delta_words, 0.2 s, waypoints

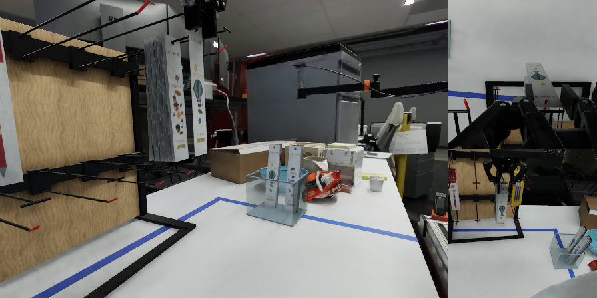R -28 -128 327, 1 100 -1, -46 0 -89, 33. Camera 267, 0 13 99, 100 2 0

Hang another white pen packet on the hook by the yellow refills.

R left 1 down 1 tipaway 0 close 33
